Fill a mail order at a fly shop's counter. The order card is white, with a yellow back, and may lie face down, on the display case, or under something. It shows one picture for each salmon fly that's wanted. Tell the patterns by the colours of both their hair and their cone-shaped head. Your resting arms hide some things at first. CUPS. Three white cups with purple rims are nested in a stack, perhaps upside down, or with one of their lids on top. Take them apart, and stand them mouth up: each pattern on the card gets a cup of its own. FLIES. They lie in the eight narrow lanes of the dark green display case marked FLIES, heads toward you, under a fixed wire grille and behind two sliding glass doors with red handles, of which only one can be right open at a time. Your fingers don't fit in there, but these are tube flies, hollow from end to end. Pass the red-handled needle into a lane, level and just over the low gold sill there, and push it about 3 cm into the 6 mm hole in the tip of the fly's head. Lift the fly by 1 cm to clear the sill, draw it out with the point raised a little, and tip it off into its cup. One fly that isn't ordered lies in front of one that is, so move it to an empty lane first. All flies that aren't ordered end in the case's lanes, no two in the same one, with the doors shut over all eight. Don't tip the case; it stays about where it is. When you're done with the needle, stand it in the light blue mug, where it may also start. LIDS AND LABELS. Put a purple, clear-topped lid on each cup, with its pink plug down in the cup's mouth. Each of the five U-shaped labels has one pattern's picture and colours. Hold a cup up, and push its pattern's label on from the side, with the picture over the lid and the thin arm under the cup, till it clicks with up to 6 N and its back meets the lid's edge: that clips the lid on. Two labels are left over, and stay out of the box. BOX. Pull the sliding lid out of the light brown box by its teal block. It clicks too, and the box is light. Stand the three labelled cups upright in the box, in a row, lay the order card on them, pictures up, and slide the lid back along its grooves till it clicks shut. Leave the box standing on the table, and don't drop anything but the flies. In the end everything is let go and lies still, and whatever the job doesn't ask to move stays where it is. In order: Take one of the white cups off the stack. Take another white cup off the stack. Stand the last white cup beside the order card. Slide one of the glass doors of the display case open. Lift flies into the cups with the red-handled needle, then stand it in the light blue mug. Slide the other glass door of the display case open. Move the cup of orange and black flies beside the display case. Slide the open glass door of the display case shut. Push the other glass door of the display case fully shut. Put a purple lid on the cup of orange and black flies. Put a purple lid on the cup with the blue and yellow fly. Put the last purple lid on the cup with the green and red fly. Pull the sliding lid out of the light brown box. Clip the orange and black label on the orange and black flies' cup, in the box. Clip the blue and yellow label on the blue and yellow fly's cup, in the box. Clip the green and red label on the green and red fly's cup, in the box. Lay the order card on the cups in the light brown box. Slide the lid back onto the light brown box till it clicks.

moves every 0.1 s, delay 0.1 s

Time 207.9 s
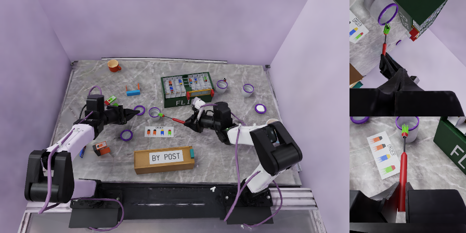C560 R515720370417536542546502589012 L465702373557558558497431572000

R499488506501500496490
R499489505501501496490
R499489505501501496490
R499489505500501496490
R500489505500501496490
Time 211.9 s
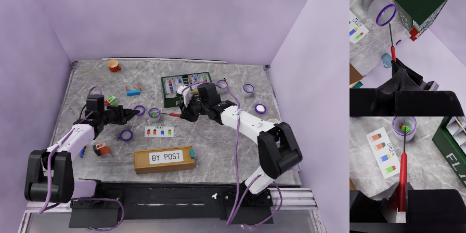C560 R509710374431563535545500589012 L465702373557558558497431572000

R500493502498500494490
R502494502499500495490
R504496502499501497490
R504497502
R502495503
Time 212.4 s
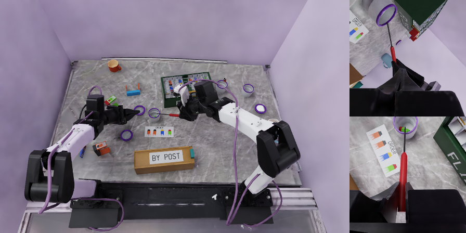C560 R509709373433566534545500589012 L465702373557558558497431572000

R502495503
R502495503
R501496503
R501498502
hold
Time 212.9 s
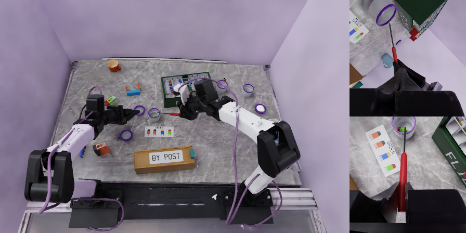C560 R509708374434567534546499589012 L465702373557558558497431572000

hold
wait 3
R506492499
R511485498
R512477496502502501490
R512469495504504502490
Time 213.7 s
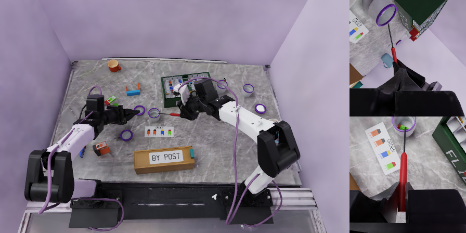C560 R510708374435568534546500589012 L465702373557558558497431572000

R502470497508509505490
R493476501511513508490
R487486504511516510490
R483494503510518512490
R484491505510519514490
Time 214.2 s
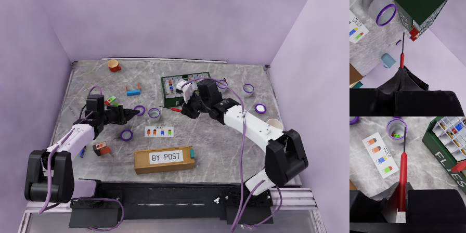C560 R509702374437562547556494583012 L465702373557558558497431572000

R485483507511520517490
R486475507512519520490
R487471505512518522490
R489471502511518523490
R491471500510517524490
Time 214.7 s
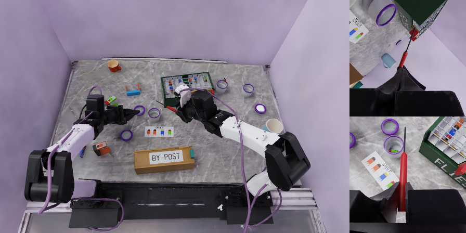C560 R505700374439548563570496571011 L465702373557558558497431572000

R493472498509517525490
R496474497509517525490
R499479495509519524490
R501484494508520523490
R505493494507521519490
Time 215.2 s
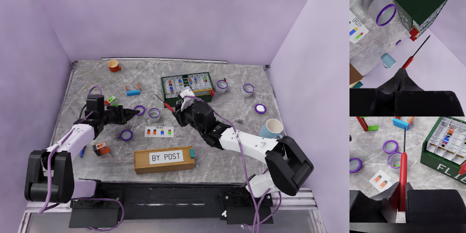C560 R502698372442533575580505559011 L465702373557558558497431572000

R509499495506522516490
R513506497505521511490
R515514498504520507490
R518521498503518502490
R519524497502517500490
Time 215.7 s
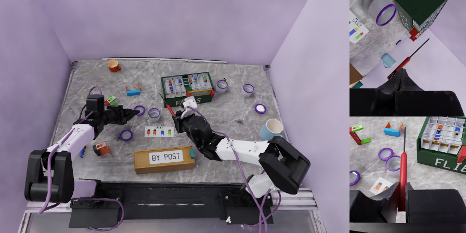C560 R504703370457524587590510542012 L465702373557558558497431572000

R520523494502516498490
R520520494502515498490
R518515494502512499490
R517513497502512500490
R515512498502511500490
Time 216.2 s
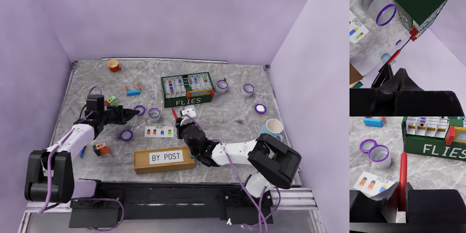C560 R508710368470525592595503530012 L465702373557558558497431572000

R514513498502510500490
R513512498501508500490
R511508500501507501490
R508505503501506501490
R506504505501506502490
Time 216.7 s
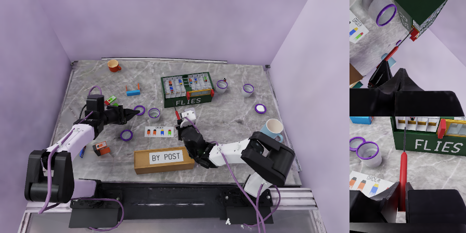C560 R510714369477526594597500524012 L465702373557558558497431572000

R505503507501506502490
R504499506501505503490
R502494505502504504490
R501492504502504505490
R502492504502504505490
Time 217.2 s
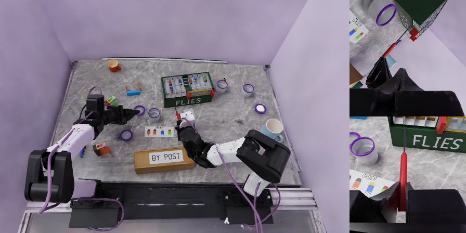C560 R510717369479527594597497523012 L465702373557558558497431572000

R502493504502504505490
R503494503502504504490
R503495503502503504490
R502496502501502503490
R502497501
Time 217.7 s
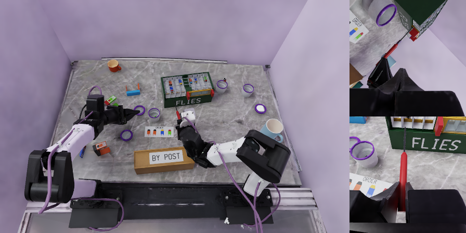C560 R511715370480525595598500520012 L465702373557558558497431572000

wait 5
R500500499
R500500500
hold
hold
R500500501
hold
hold
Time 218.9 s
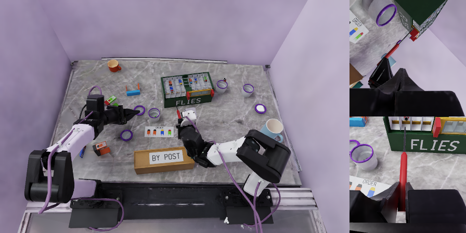C560 R511715371481525595598501519012 L465702373557558558497431572000

R498500501
R497500501500500500490
R497500502
R497500503
R497500504
R496500505
R495500505
R494500506
R494501506500500500490
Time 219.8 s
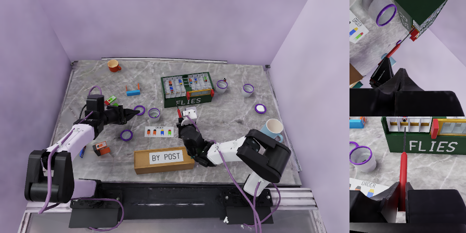C560 R511714372482524595598502518012 L465702373557558558497431572000

R495503506
R494505506
R494507506499500499490
R494507506
R494506506
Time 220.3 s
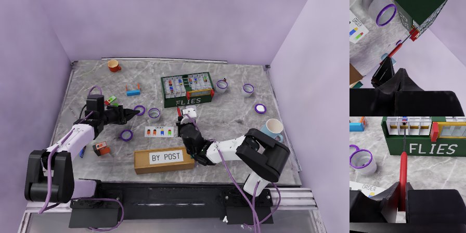C560 R511714373483524596599502517012 L465702373557558558497431572000

R494506506499501499490
R493506507
R493507507
R495508506
R497508506
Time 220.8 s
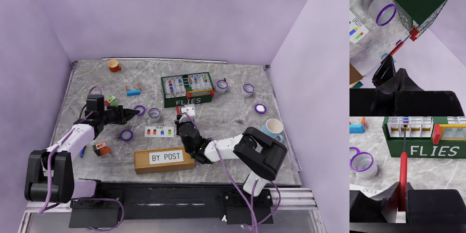C560 R510714375483524596599503517012 L465702373557558558497431572000

R496508506
R496508507
R495508506
R495508506499501499490
R494506505
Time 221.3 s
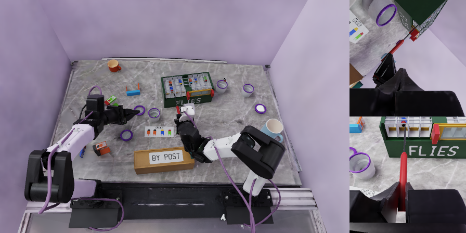C560 R510715376485525596599502515012 L465702373557558558497431572000

R494505504
R496506503
R497506502
R497506502
R497506502
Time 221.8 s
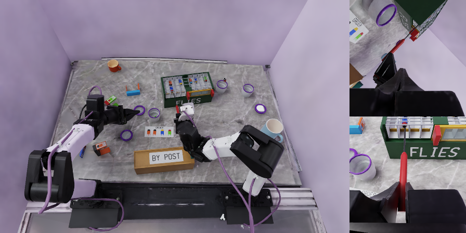C560 R509714377485524596599502515012 L465702373557558558497431572000

R497506502
R499504501
hold
hold
hold
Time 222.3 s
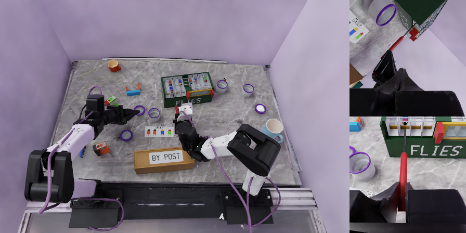C560 R509716378485525596599501515012 L465702373557558558497431572000

hold
R500499501
R499500502
R499500503
R499501503
R500502503
R500502503
R500501504
R499500505
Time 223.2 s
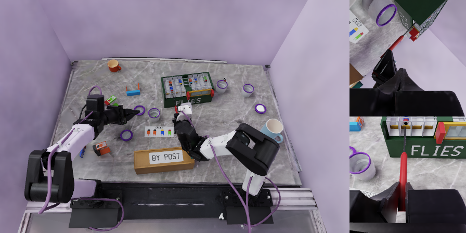C560 R508717378485526595599501515012 L465702373557558558497431572000

R500500505500501500490
R500500505
R500501504
R502502503
R502503502
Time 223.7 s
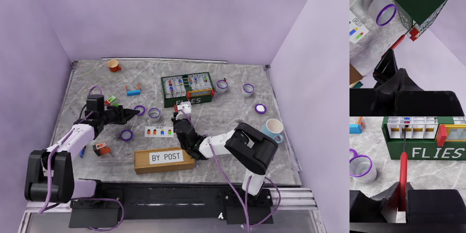C560 R507716379485525596599501515012 L465702373557558558497431572000

R502502502
R502502502
R502502501
R501501501
R500501500
hold
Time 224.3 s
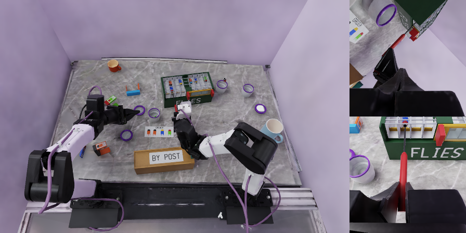C560 R508717380486525596599501514012 L465702373557558558497431572000

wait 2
R500500501
hold
R499500502
R499500501
R498501501
hold
R499502501
R499501501
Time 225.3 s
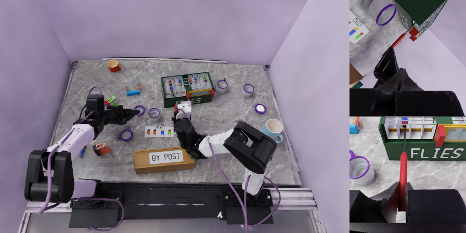C560 R508717380487526596599501514012 L465702373557558558497431572000

R499500502500500500490
R498500501
R498500501
hold
R499500501
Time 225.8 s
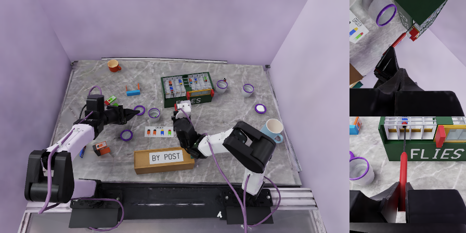C560 R508717381487525596599501513012 L465702373557558558497431572000

hold
R499501502
R499501502
R499501501
R499500501
R498500501500500500490
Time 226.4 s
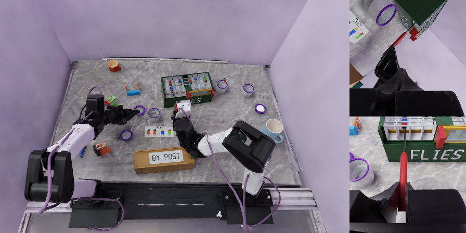C560 R507717382487525596599501513012 L465702373557558558497431572000

R498501502
R498501502
R499501502
R500500502
R500500503
R499500502
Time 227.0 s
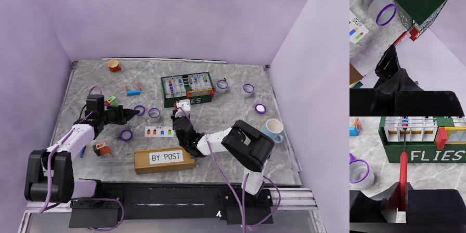C560 R507717383488525596599502512012 L465702373557558558497431572000

R499501502
R498501501
hold
hold
hold
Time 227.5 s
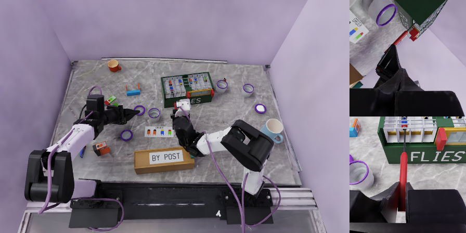C560 R507717383488525596599502512012 L465702373557558558497431572000

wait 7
R500500501501501500490
R500500502
R499499503
R499498504
R499499504
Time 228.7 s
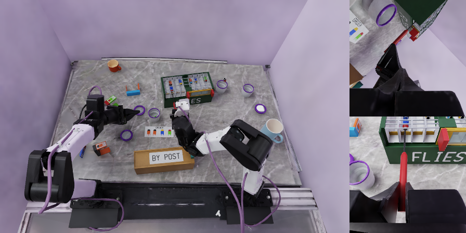C560 R506718384487525596599501513011 L465702373557558558497431572000

R499499505
R499499505
R499499505501502501490
R499498505
R499499505
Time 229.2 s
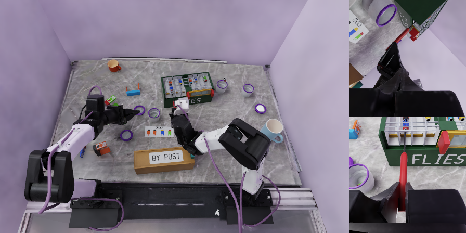C560 R505718386488525596599501512011 L465702373557558558497431572000

R499499505
R499498506
R499498506
R499498506501502501490
R498499505
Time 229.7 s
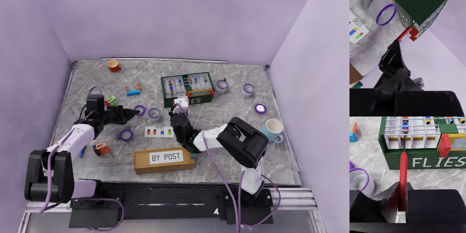C560 R505717388489524596599502511012 L465702373557558558497431572000

R498500505
R499499504
R500499504
R500499503
R500500503
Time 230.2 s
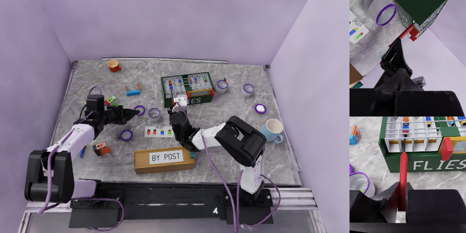C560 R504717390490524597599502510012 L465702373557558558497431572000

R500500502
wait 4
R501498501501501501490
R500496501502501502490
R500495502502501503490
R500493502503502503490
R500493502503502503490
R500493501503501503490
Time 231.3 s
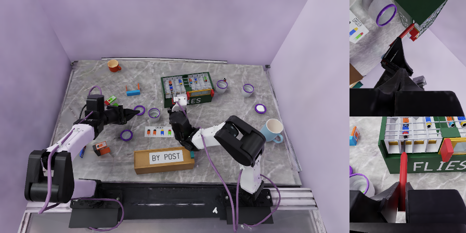C560 R504717390490524597599503510012 L465702373557558558497431572000

R500494501502501503490
R500494500502501503490
R500494500502501502490
R500494499502501502490
R501495499502501502490
R501495499
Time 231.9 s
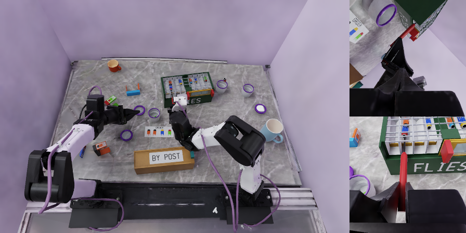C560 R504717390490523597599504510012 L465702373557558558497431572000

R501496498
R501497497
R502498497
R503498498
R503499497
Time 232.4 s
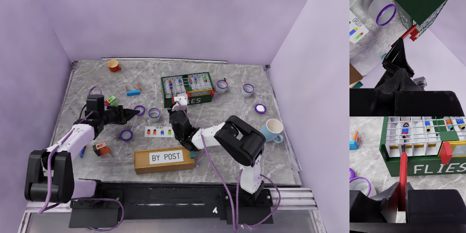C560 R504716391490521597599504509012 L465702373557558558497431572000

R503500497
R503500497
R503500496
R502500496
R501498497
R499496497
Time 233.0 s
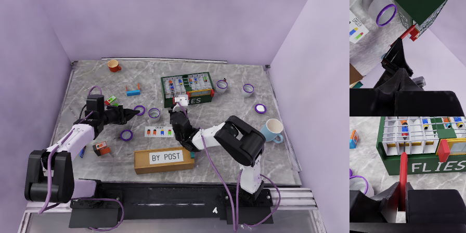C560 R505717390491522597600504508012 L465702373557558558497431572000

R498495498
R498496497
R498499498
R499501498
R500502498
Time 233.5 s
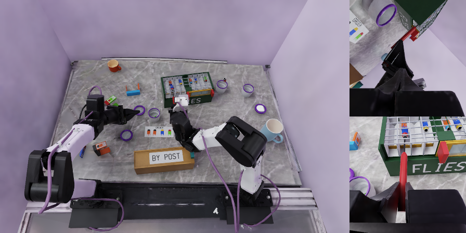C560 R505715390491521597600504508012 L465702373557558558497431572000

R500502498499499500490
R500501498
hold
R499500498
R499501498
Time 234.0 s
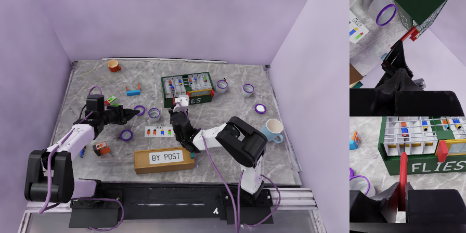C560 R505715389491521597600505508012 L465702373557558558497431572000

R500503497
R500502497
R500502497
R499501498
hold
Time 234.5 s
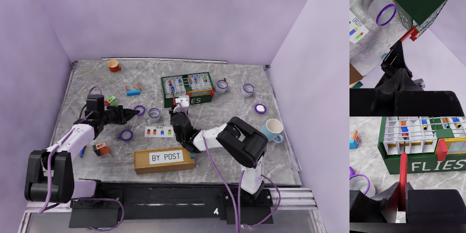C560 R505715388491521597600505508012 L465702373557558558497431572000

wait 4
R500501499
R500501498499499499490
R500501498
R500500497
R500500497
R500501497
R500501497500499499490
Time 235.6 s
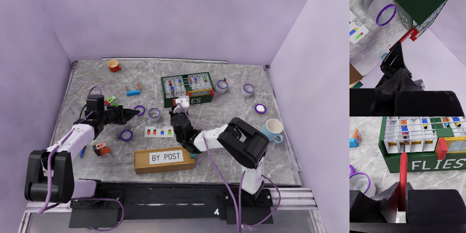C560 R505715387490522597599504509012 L465702373557558558497431572000

R501501497
R501501496
R501499497500499500490
R500498497
R501498497
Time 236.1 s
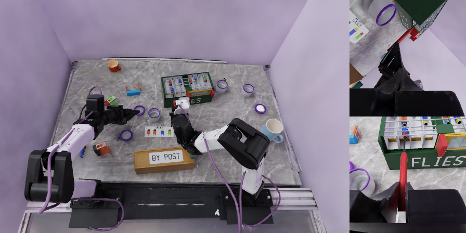C560 R506716386490523597599504510012 L465702373557558558497431572000

R501499497
R501500497500499500490
R500499497
R500498497
R500498497500498500490
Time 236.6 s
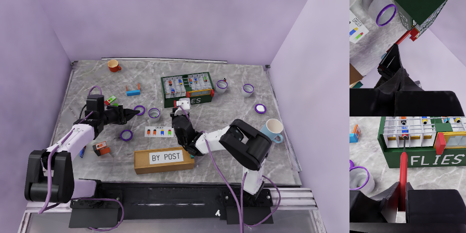C560 R506716384489523597599503510012 L465702373557558558497431572000

R500499497
R500499497
R500500497
R500501497
R501501496
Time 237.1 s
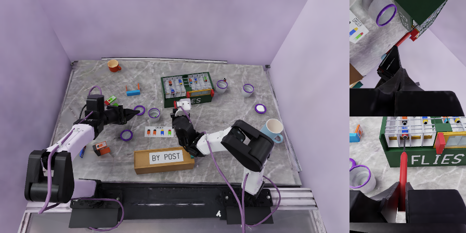C560 R507715383488523597599503512012 L465702373557558558497431572000

R501500497
R501500497
R501499497
R501500498
hold
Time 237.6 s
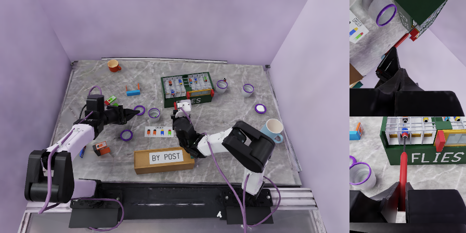C560 R507715382487523596599503512012 L465702373557558558497431572000

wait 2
R501501499500500500490
R502500498
R502500497500499500490
R501499497
R500498497
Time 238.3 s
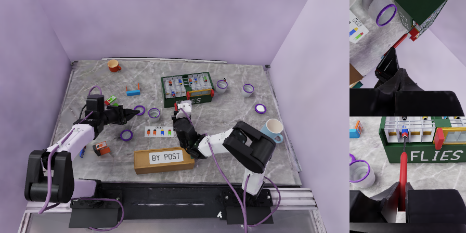C560 R508716381487523596599503512012 L465702373557558558497431572000

R499498497
R500499497
R500498497
R500498497500499500490
R500498497
